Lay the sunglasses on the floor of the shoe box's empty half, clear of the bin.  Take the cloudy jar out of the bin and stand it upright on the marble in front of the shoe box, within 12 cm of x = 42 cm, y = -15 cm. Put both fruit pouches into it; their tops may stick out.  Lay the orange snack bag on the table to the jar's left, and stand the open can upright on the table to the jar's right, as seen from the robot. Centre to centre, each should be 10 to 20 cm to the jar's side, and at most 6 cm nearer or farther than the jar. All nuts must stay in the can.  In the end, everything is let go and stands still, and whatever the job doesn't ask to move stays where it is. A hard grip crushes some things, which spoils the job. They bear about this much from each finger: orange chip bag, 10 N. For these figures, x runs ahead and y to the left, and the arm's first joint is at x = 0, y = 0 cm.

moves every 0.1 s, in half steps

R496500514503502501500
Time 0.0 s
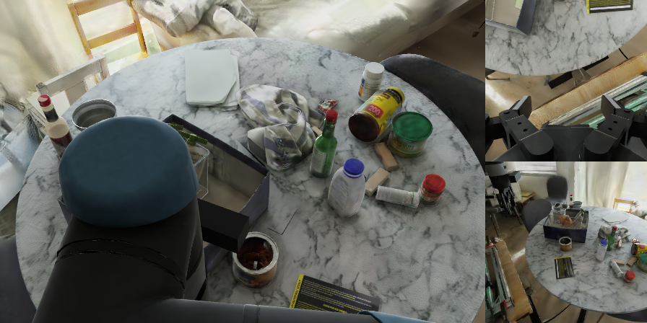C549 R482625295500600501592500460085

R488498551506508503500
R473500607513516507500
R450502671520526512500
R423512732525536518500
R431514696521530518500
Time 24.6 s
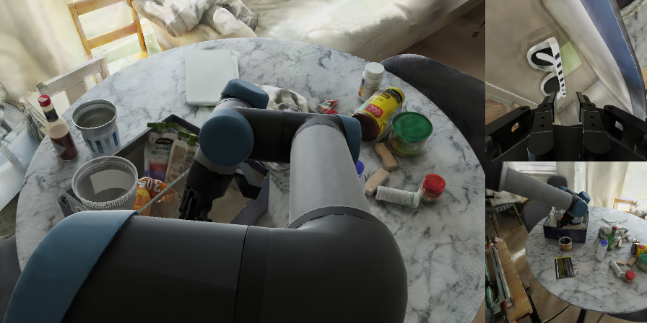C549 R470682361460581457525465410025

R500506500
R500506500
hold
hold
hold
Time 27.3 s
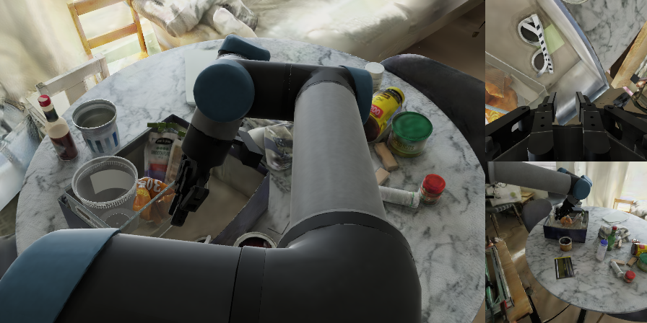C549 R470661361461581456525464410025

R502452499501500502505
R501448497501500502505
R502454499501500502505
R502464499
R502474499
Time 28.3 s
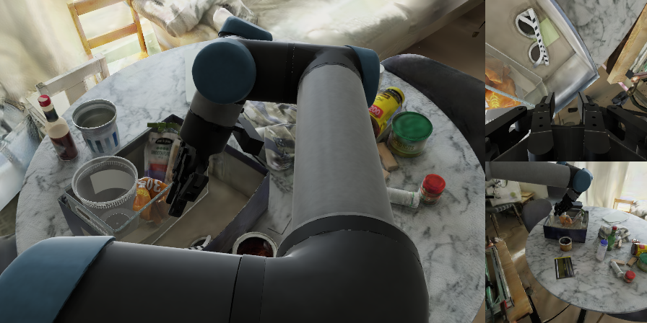C549 R470654361460581456525464410030

hold
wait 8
R504506498500502496500
R515512494502508487500
R534522487508518476500
R554530478514530461500
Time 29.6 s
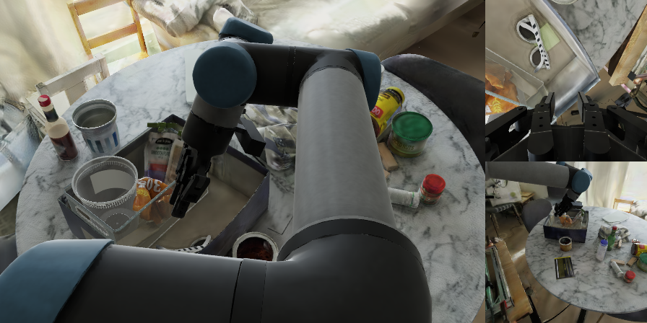C549 R472655360462583459521464409030

R577538471519544450500
R593540462525556440500
R606540456530566437500
R610536451535574437500
R608530448538578439500
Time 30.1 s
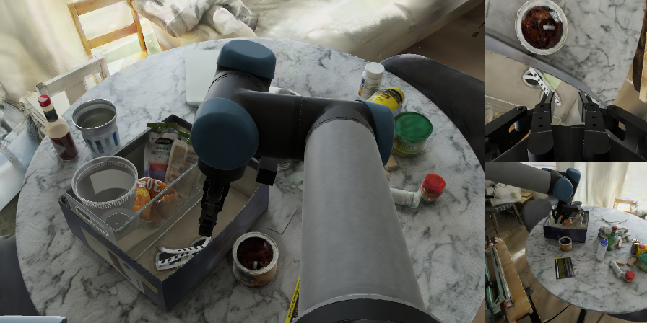C549 R485661355481596479484476404030

R600522445537574446500
R586516448536566456500
R564508459528552467500
R543504471518534479500
R526502482511520487500
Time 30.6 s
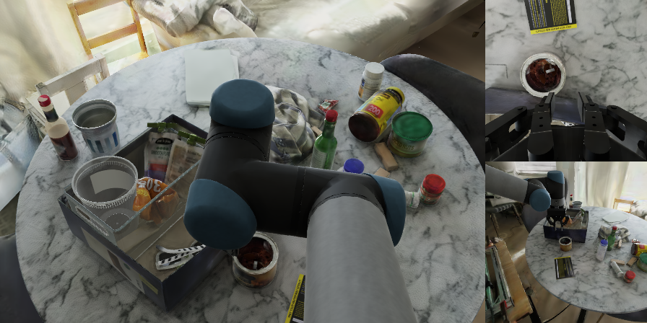C549 R497664349498600498453498412030

R514500488506510495500
R508500494503506496500
R504500495
R503500496
hold
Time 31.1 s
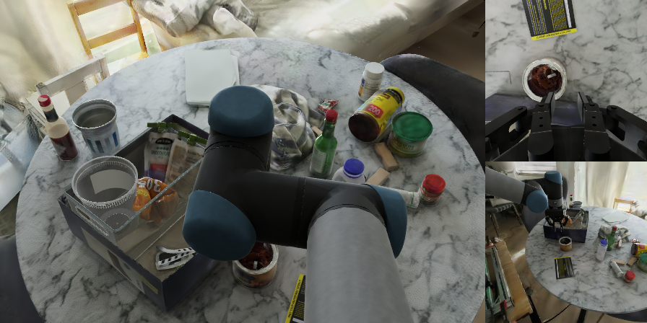C549 R498664348500600500449500414030

hold
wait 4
R500512500
R500524500
R502534499
R502544499
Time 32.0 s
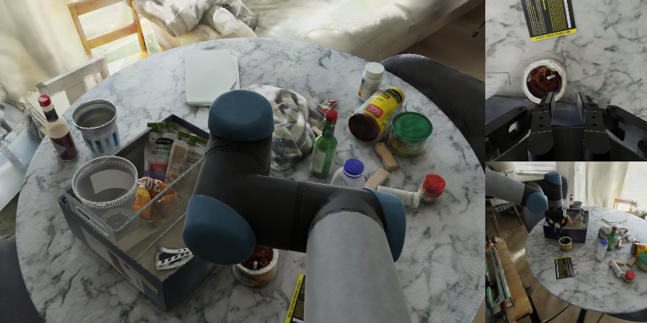C549 R498666348501600500449501414030

R502542499
R503544501
R503546501
R503550501
R502552499
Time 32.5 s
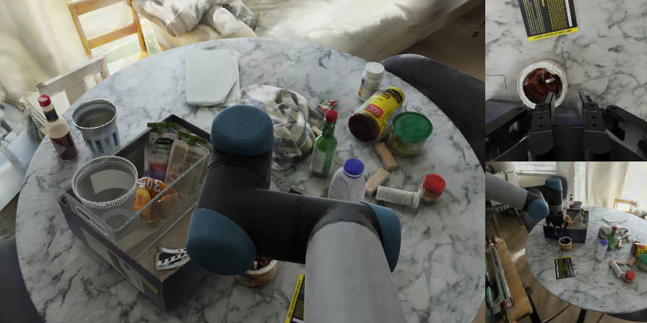C549 R499672348501600500449501414030

R502554499
R502554499
R502554499
R502554499
R502554499
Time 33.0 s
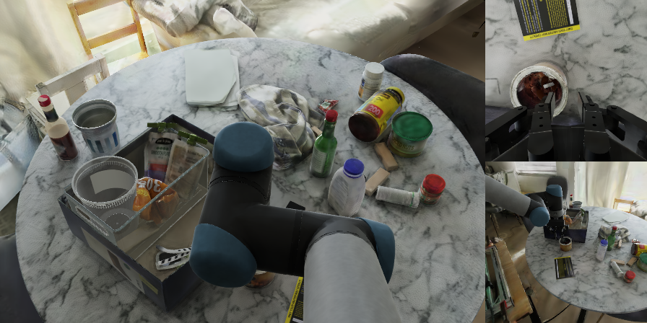C549 R499679348501600500449501414030

R502554499
R500552500
R500548500
R500540500
R499532498
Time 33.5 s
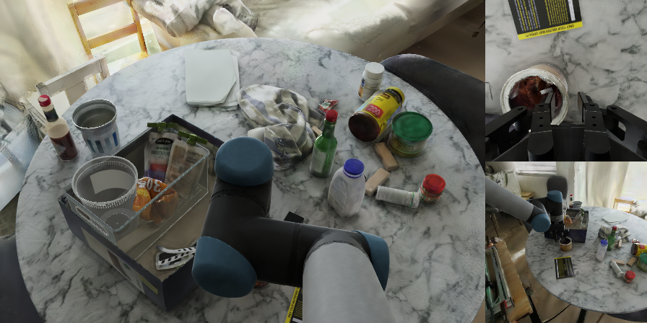C549 R499686348501600500449501414030

R499524498498498501470
R499516498498498501470
R499512498498498501470
R500508500
R500506500499500503483
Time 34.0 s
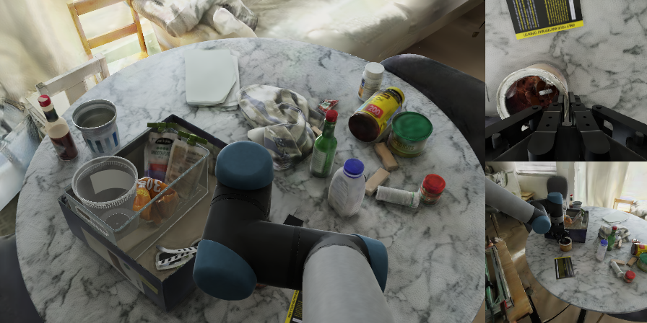C549 R499687348501600500449500414005

R499506498499500503495
R499506498498500501495
R499506498500500500495
R499506498
R497506499
R497506499
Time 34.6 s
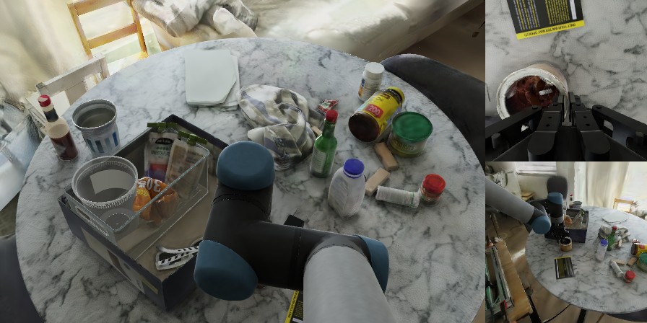C549 R499687348500600501449501414005

R498506496
R500494496
R503482494
R508472494
R508472494
R513468495
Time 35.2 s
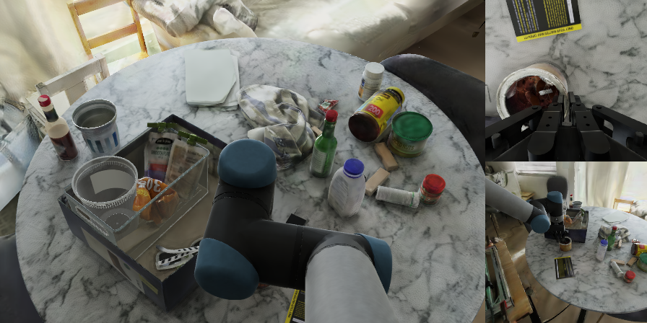C549 R500685347500600500449500414005

R518466495
R521462493
R518468495
R512474498
R507482501
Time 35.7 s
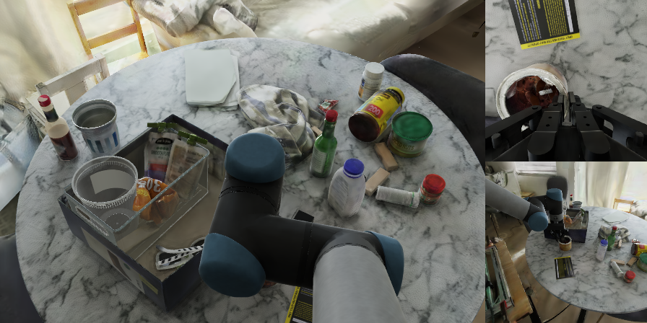C549 R502681346500600500449500414005

R504488503
R502492504
R502494504
R502494504
R502496504
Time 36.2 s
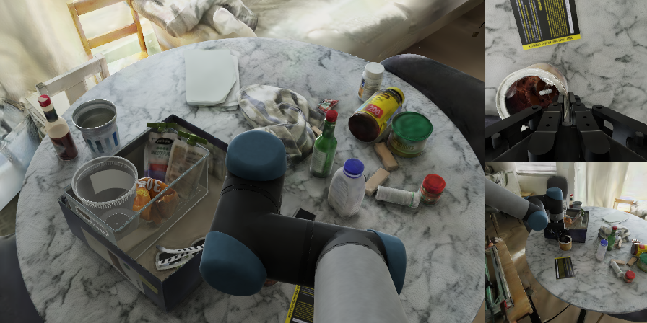C549 R503680346500600500449500414005

hold
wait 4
R505502502498498501495
R522502507498490501495
R547504512498482501495
R576506519500470500495
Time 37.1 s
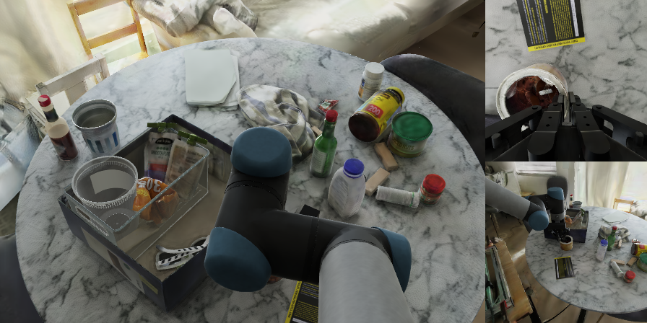C549 R505680347500600500452500412005

R603508525500460500495
R627508526500450500495
R643510527500444500495
R653510524498442501495
R652512519498444501495
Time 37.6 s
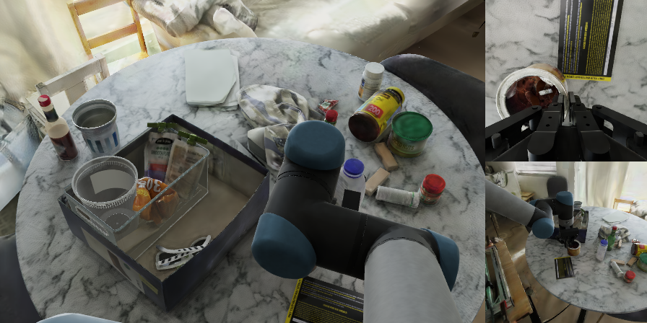C549 R524680351501600500476500403005

R643512513498448501495
R622512508498456501495
R592510504500466500495
R559508501500478500495
R534506500500486500495
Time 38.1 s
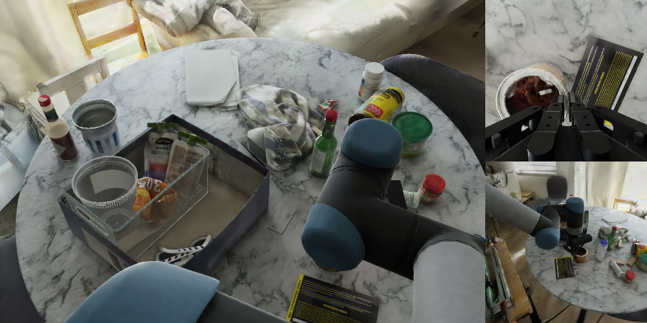C549 R541681352500600500497500400005

R518506500500492500495
R509506500
R504506500
R502504499
R500504500
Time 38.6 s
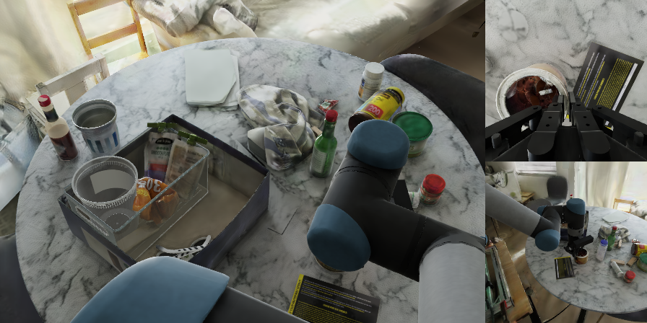C549 R543681352501600500500500400005

hold
hold
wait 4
R500512500
R500524500
R500530500
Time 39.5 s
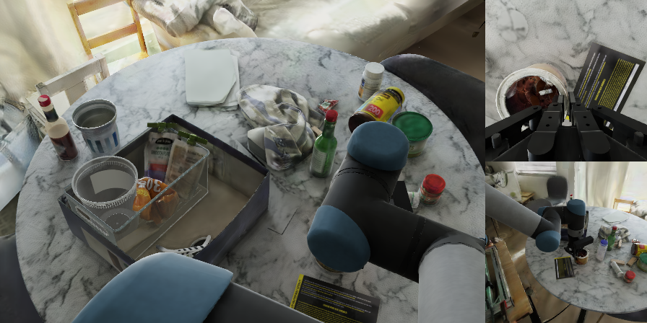C549 R543683352501600500500500400005

R499532498
R499528498
R499524498
R499520498
R499514498498502501523
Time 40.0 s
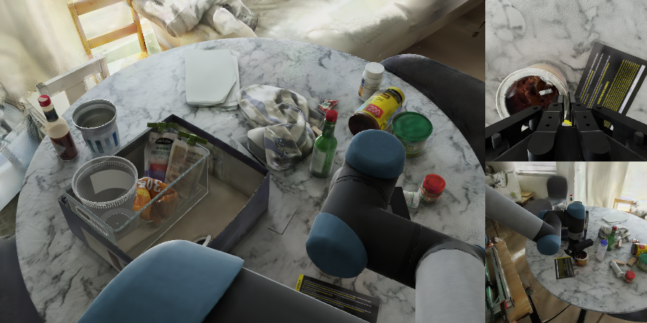C549 R543686352501600500500500400005

R498510496498502501523
R498508496498500501523
R498504496498500501523
R499504498500500500513
hold
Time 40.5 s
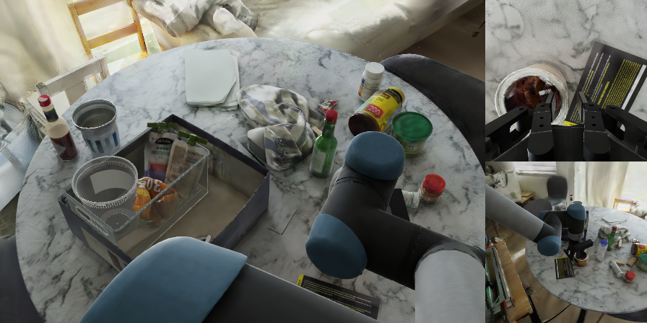C549 R543687352500600500499500400028

hold
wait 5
R500486500
R500474500
R500462500
R501462502
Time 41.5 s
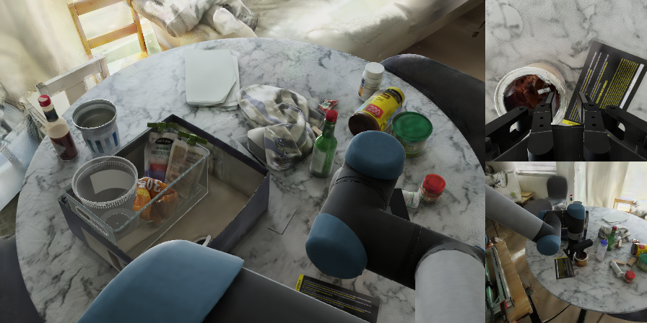C549 R542686352500600500499500400028

R501456502
R501452502
R502448504
R502452504
R502450504500500500508
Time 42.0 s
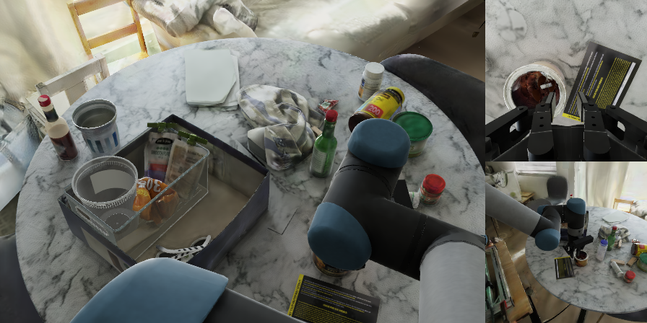C549 R542680352500600500499500400028

R502448504500500500508
R502446504500500500508
R501452502502500499508
R501462502
R501474502
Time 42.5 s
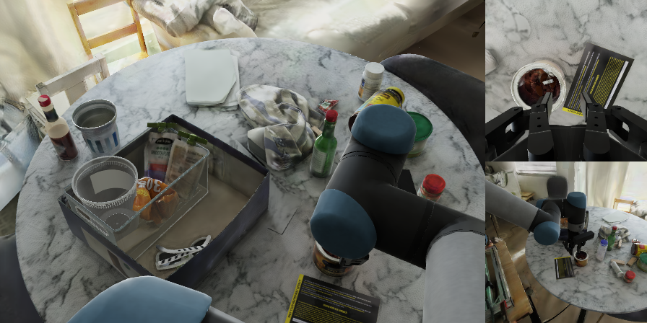C549 R542675352500600499499499400036

R502482504
R502486504
R502488504
R502490504
R501492502
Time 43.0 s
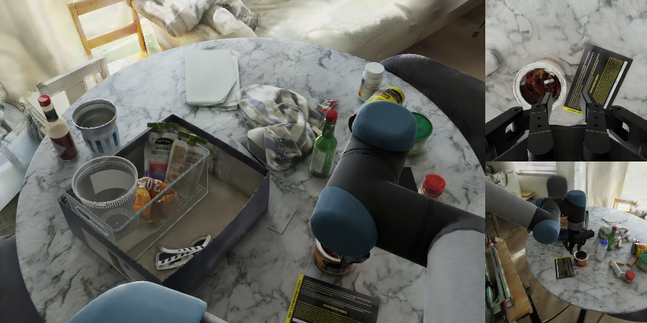C549 R543673352500600500499500400036

R501494502
hold
hold
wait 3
R493500504498496501500
R474496520499484503500
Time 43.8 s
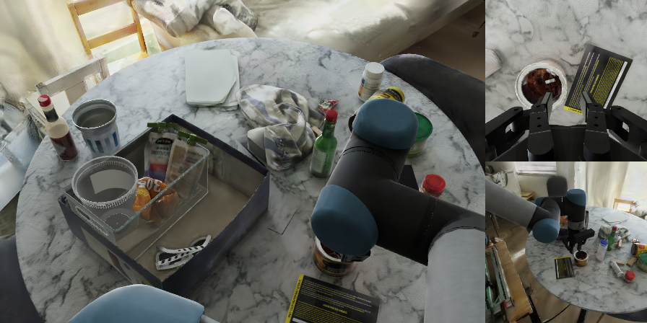C549 R543672352500600500500500400036

R445488542500466504500
R408480566501442506500
R368472588501420506500
R327466605502400508500
R290458612503384510500
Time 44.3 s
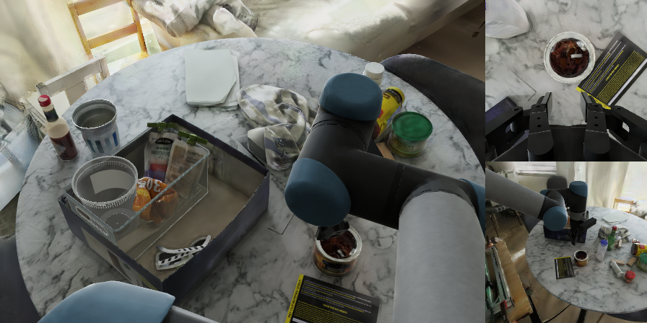C549 R528668363498600501531501405036

R256454612503372510500
R302466584502398508500
R284464575502394508500
R269462563503390510500
R242458554504380512500
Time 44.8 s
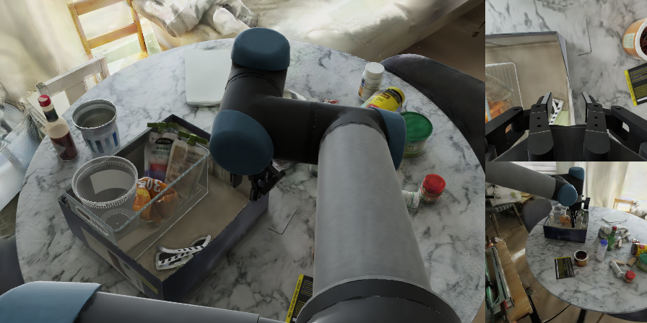C549 R496661376493600500578505438036

R292468539503404510500
R287468528503404510500
R294472516502410508500
R296472508502412508500
R315476500502422508500
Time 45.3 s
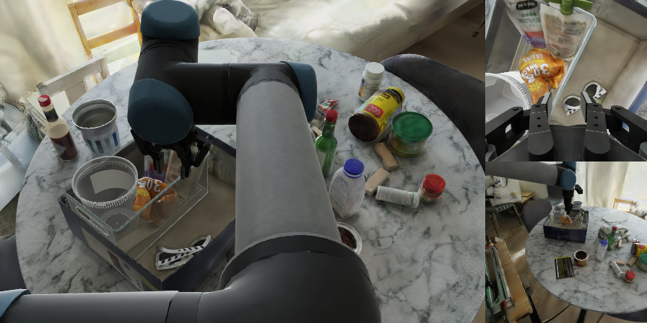C549 R464655381489599497598510484036

R355484495501438506500
R402492495500458504500
R441498495499476503500
R469502496498488501500
R483506498498494501500
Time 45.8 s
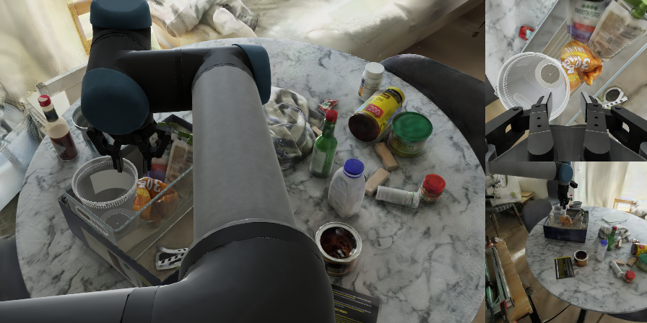C549 R450653381488599496599512505036

R490506498
R493508499
R496508500
R497506499
hold
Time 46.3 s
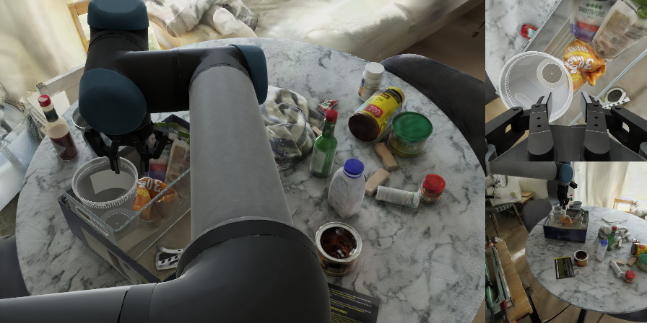C549 R449654380488599495599512506036

hold
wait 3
R504510503
R505522504
R507534505
R507538505
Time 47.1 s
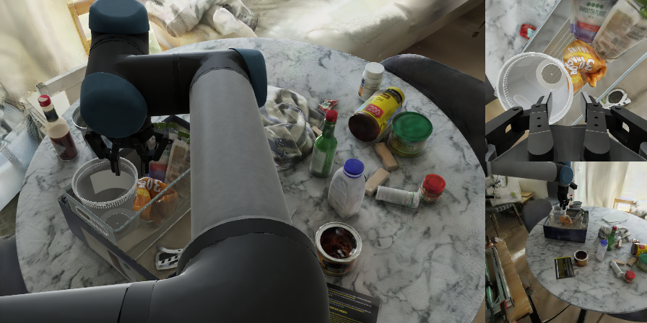C549 R449656381488599495599512506036

R506542503
R504546503
R503548501
R503544501
R502536499
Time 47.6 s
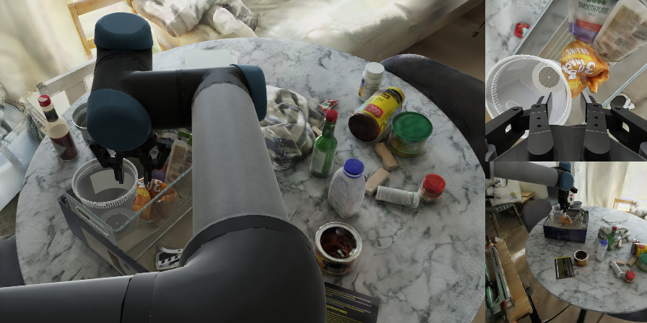C549 R449662381488599495599512506036

R502528499
R502520499500500500464
R502512499500500500464
R502508499500500500464
R500506500
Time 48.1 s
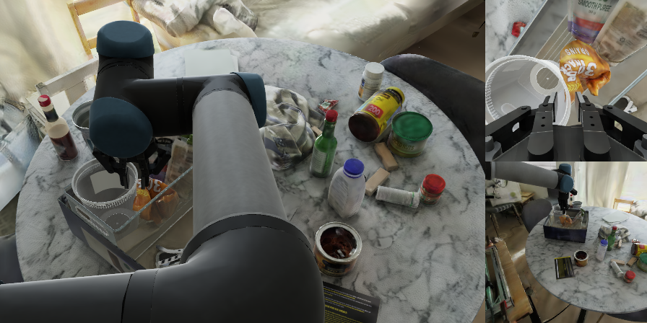C549 R449665381488599495599512506016

R501504502500500500477
R501504502500500500492
R502502499500500500495
R502502499500500500495
R502502499500500500495
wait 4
R502488499
R502476499
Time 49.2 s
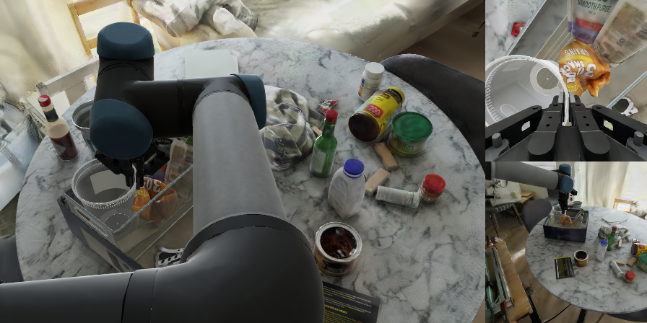C549 R449665381488599495599513506005

R502464499
R502454499
R501454502
R501450502
R501446502
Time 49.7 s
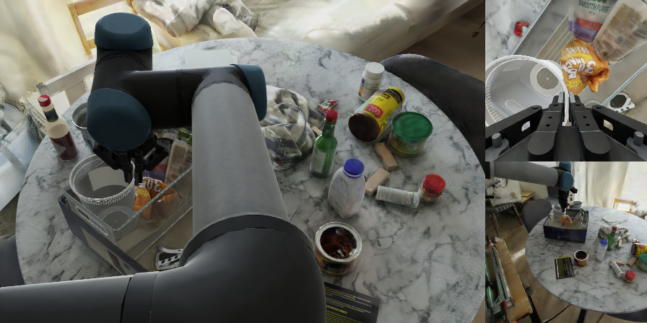C549 R449661381488599494599512506005

R501442502
R501438502
R501436502
R501434502
R501436502
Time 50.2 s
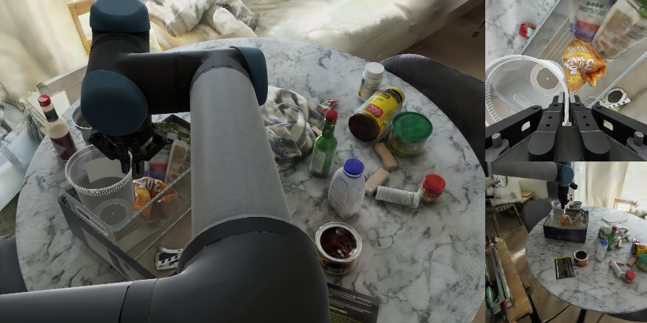C549 R449654381488599494599512506005

R501436502
R501436502
R501436502
R501436502
R501434502
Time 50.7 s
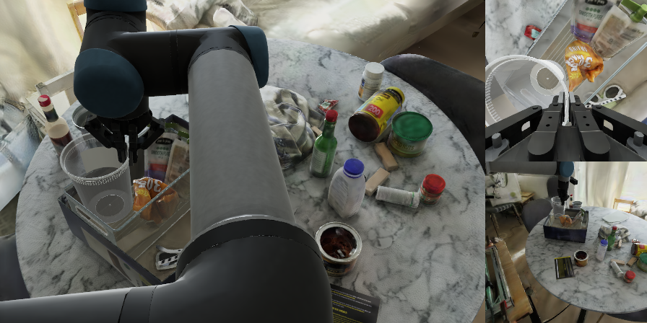C549 R449647381488599494599512506005

R501434502
R501436502
R501436502
R501436502
R501436502
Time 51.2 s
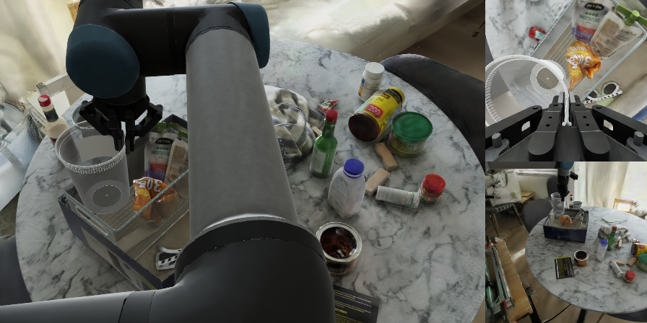C549 R449640381488599494599512506005

R500434500
R500444500
R502456499
R502468499
R502476499
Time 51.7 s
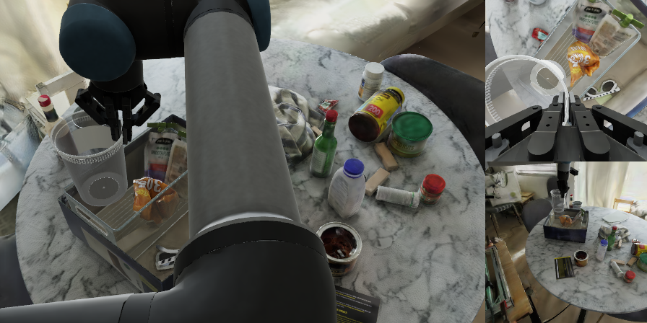C549 R449634381488599494599512506005

R502480499
R500482500
R500484500
R500488500
R500494500
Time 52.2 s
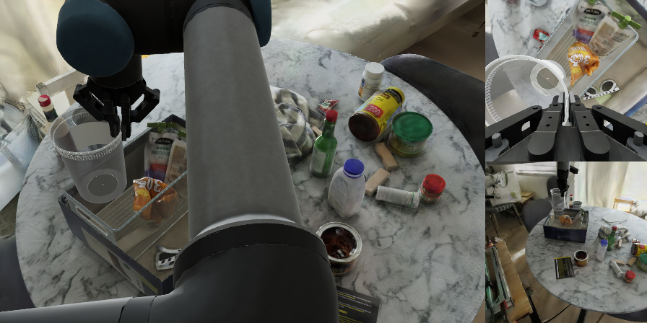C549 R449632381488599495599512506005

R500498500
hold
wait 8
R514502497500504500495
R546496485499514498495
R595488466499530498495
